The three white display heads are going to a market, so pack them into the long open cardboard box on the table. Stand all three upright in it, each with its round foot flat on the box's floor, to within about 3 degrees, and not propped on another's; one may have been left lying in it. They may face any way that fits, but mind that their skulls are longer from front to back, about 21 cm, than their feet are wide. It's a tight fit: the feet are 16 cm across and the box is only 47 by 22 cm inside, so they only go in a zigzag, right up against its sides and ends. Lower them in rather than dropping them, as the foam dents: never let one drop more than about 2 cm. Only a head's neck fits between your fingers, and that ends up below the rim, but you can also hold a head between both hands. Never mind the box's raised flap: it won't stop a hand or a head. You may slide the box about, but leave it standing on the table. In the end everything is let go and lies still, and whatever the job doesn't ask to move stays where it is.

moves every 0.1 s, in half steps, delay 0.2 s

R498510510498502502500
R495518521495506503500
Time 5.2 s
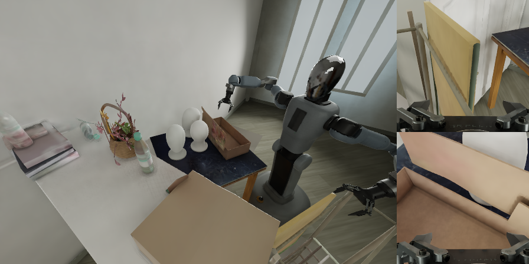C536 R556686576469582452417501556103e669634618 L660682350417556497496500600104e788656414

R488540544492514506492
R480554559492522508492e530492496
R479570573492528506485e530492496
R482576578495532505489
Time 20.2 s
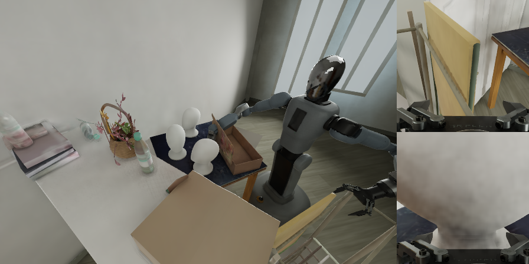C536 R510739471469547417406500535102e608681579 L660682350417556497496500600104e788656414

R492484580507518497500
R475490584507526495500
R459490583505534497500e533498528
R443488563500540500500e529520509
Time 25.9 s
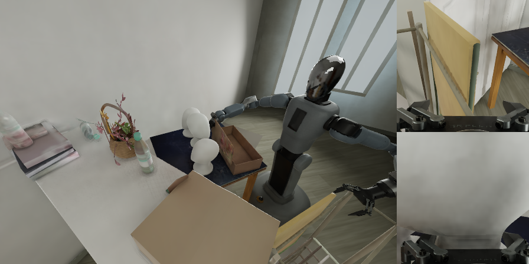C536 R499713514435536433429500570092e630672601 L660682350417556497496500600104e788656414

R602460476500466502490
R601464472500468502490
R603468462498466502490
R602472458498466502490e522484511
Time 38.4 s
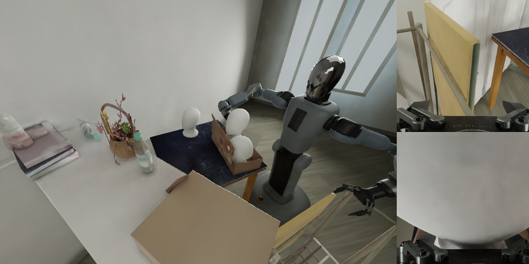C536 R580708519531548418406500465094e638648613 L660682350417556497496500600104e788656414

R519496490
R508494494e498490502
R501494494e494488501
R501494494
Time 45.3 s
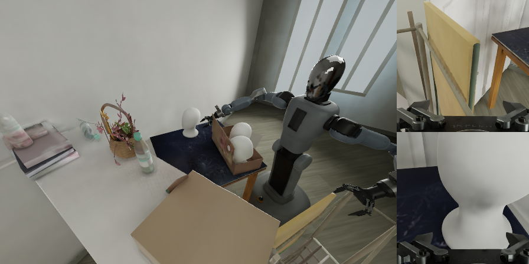C536 R502729587415550482479499598102e651659613 L660682350417556497496500600104e788656414

R481496512500508502500
R492496508
R499498506
R501498506
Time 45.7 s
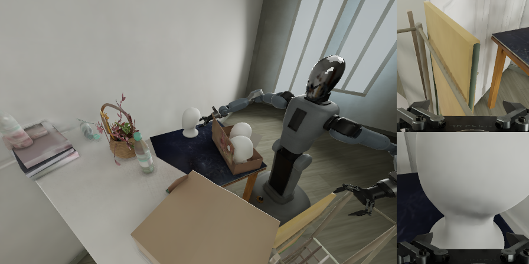C536 R495729589413548488486499599102e644661611 L660682350417556497496500600104e788656414

R501498506
R501498506
R501498504
hold
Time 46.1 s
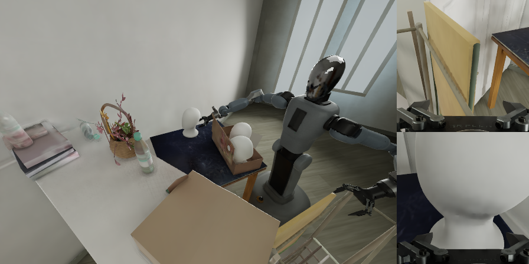C536 R495729589413548488486499599102e644662611 L660682350417556497496500600104e788656414

hold
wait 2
R484508496
R470516495
R450524495
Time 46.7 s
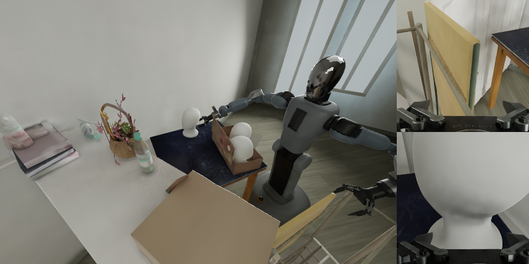C536 R495730590413549489486499599102e644662610 L660682350417556497496500600104e788656414

R435528496
R435530496
R439526496
R453520498
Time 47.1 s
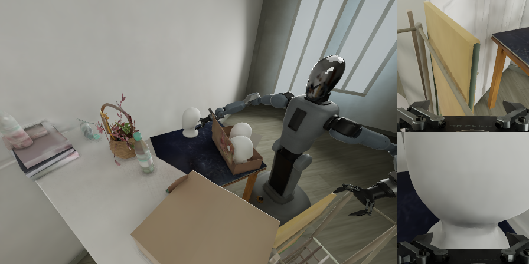C536 R485735588414549488486499599102e636668605 L660682350417556497496500600104e788656414

R465516500
R481508504498500500460
R491502502498500500460
R498500500500500500460
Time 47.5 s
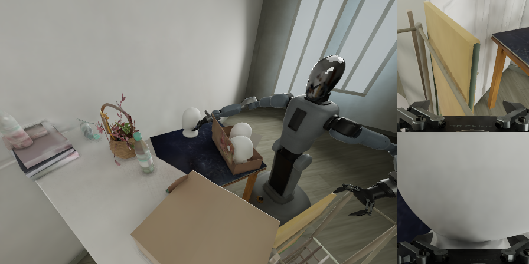C536 R477739587413549488486499599100e629675599 L660682350417556497496500600104e788656414

R500500500500500500460
R500500500500500500460
hold
hold
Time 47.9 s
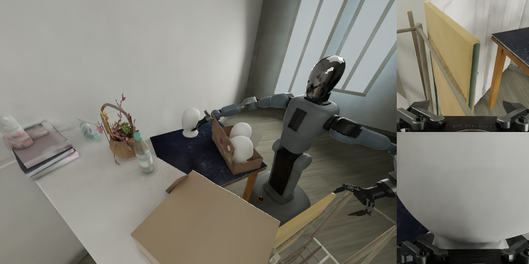C536 R476739587413549488486500599098e628675599 L660682350417556497496500600104e788656414

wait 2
R502482498
R505462497
R530432484500496502490
R550408470499492504490
R572406453501486504490
R585410443502484502490
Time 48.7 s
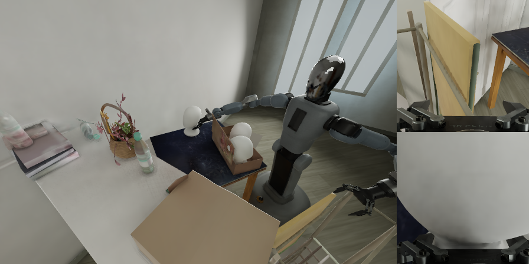C536 R481733587414550488486500599098e633669604 L660682350417556497496500600104e788656414

R591412443502484502490
R589406444500484502490
R588406446499484504490
R588406446499486504490
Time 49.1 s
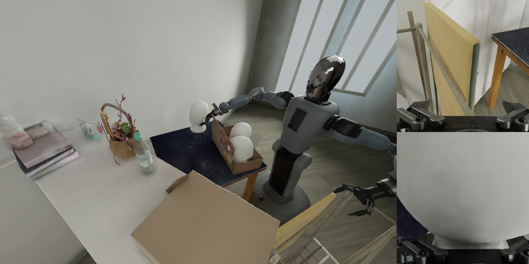C536 R499717579416550480477500597098e648657613 L660682350417556497496500600104e788656414

R600426441499486504490
R606444438499486504490
R615472438499486504490
R615482438499486504490e600474492
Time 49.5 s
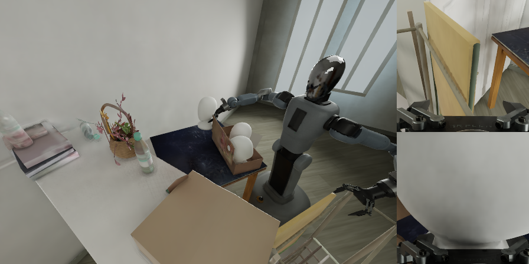C536 R518703570418550473469500595098e668659613 L660682350417556497496500600104e788656414

R617496438500486502490e599462490
R616502440500486502490
R600512447500488502490
R582518455500490502490
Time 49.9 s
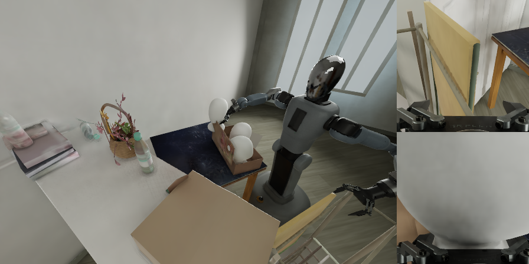C536 R542703559420550466461500592098e688656611 L660682350417556497496500600104e788656414

R557516466500492502490
R538512478
R515500487
R504496491
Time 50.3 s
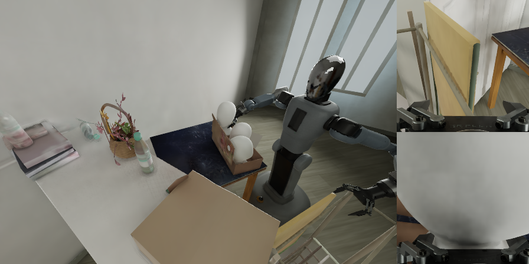C536 R557708552422550462456500590098e700653607 L660682350417556497496500600104e788656414

R497492495
R497492495
R497490495
R497490497
R497492497
R498496500
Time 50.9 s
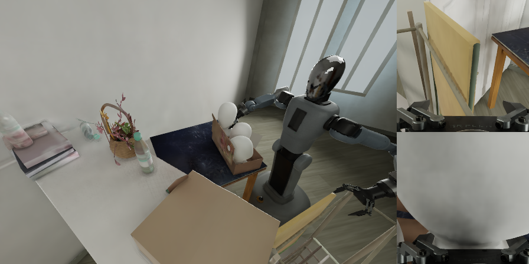C536 R559708551422549461455500589098e702653606 L660682350417556497496500600104e788656414

hold
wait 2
R500512500
R500526500500504500490
R500540502500506500490
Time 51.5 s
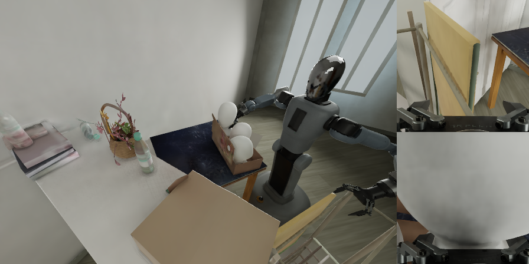C536 R558708551422549461455500589098e702653606 L660682350417556497496500600104e788656414

R500540500
R502544502498504498490
R499544504
R500542502500506500490
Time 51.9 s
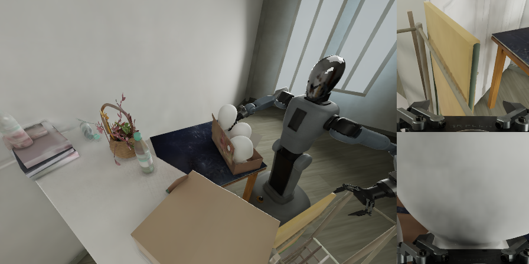C536 R558714551421548463457499590098e701655606 L660682350417556497496500600104e788656414

R499542504500508500490
R502542500498514500490
R502542502500518500490
R504540499498518500490
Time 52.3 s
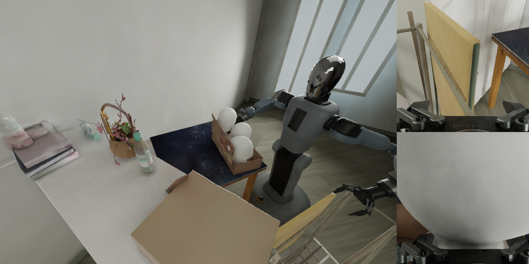C536 R558722551419548467462499592098e700658605 L660682350417556497496500600104e788656414

R503536495498518500490
R501538496500512500490
R501540494498506500490
R500540500
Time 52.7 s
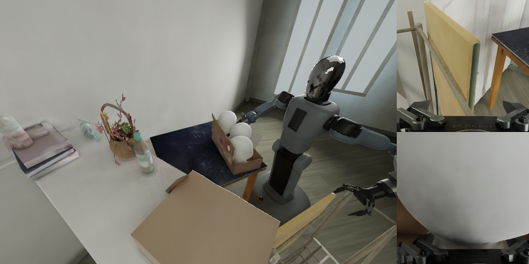C536 R559730552415548477474499596098e701664602 L660682350417556497496500600104e788656414

R502538502
R500522502
R502510502
hold
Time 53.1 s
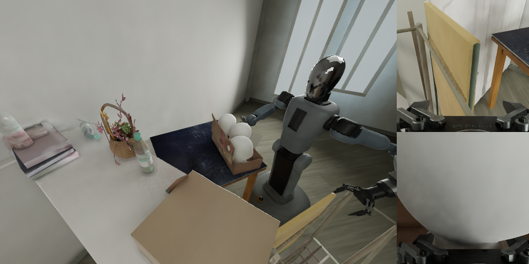C536 R559737551415548479475500597098e700668601 L660682350417556497496500600104e788656414

hold
R502502500500500500514
R502502500500500500506
R502502500500500498505
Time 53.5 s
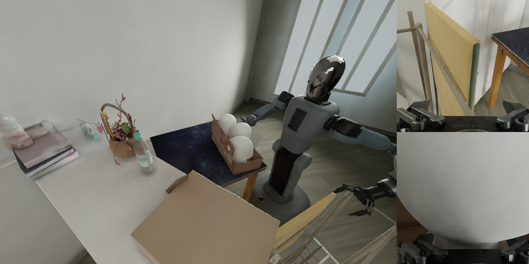C536 R558737551415548479476500597098e700668601 L660682350417556497496500600104e788656414

R504504501
R516496504
R529490509
R541480511500498498500
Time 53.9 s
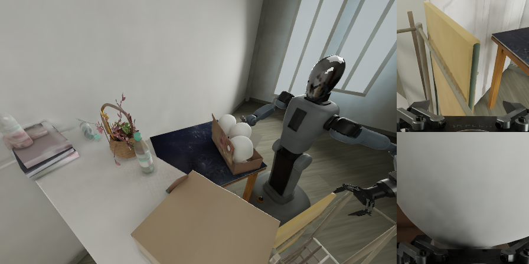C536 R559737551415548479476500597102e701668601 L660682350417556497496500600104e788656414

R544474514
R543470518501496494500
R543470518502494492500
R546462523504494493500
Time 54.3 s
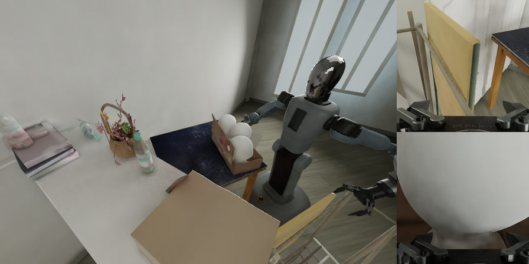C536 R566732554416549478474500597102e707660601 L660682350417556497496500600104e788656414

R551460528504492491500
R559446536505488487500
R568436544506486483500
R574430552508486481500
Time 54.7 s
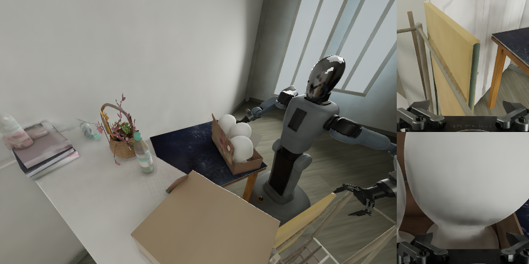C536 R575724558420554474469500595102e715645599 L660682350417556497496500600104e788656414

R576430554510486482500
R564444551509488486500e547440447
R551456546506490491500e542478452
R524482538502498500500
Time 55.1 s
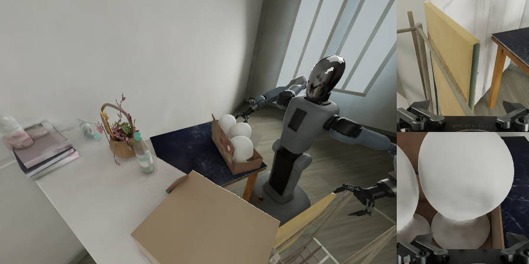C536 R590710567430564468459500591102e724624593 L660682350417556497496500600104e788656414

R509504535499502504500
R495526521494504509500
R486538524493508515500e510564494
R496534534493510513500e512554491
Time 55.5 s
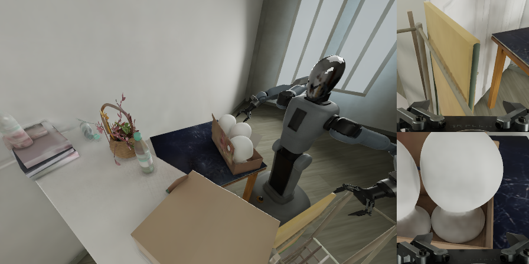C536 R594707574431564467456499590102e729624587 L660682350417556497496500600104e788656414

R507524549493508511500
R510522545496506509500
R508524537496508507500
R504514517e497496503
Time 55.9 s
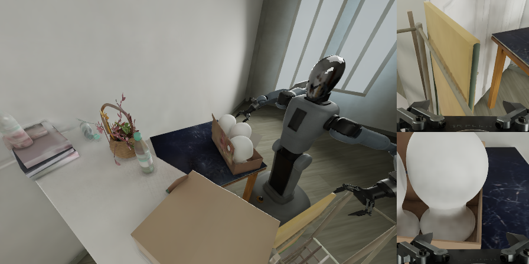C536 R594712580423555467460499592102e731632586 L660682350417556497496500600104e788656414

R502506509e494486509
R503504503
R503504503
R502504502
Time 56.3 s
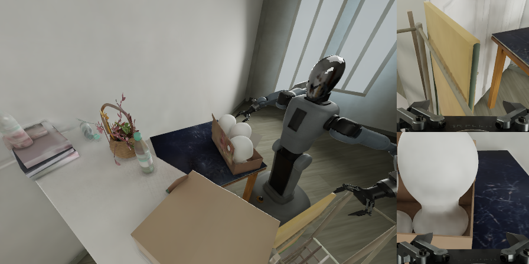C536 R594714583421552468462499593102e731633586 L660682350417556497496500600104e788656414

R502504502
hold
hold
hold
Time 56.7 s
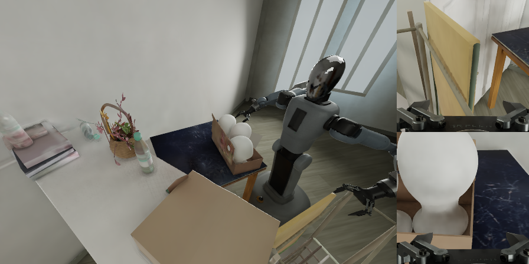C536 R594714583421553468462499593102e731633586 L660682350417556497496500600104e788656414

hold
hold
hold
hold
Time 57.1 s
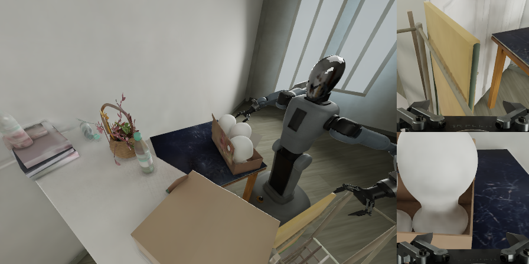C536 R594714583421553468463499593102e731633586 L660682350417556497496500600104e788656414

hold
hold
hold
hold
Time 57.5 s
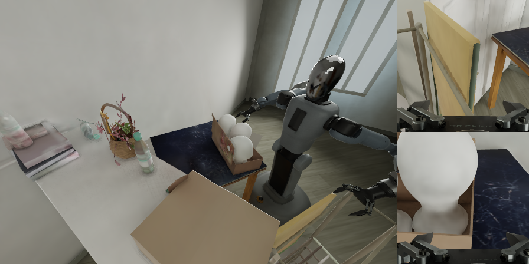C536 R594714583421553468463499593102e731633586 L660682350417556497496500600104e788656414

done
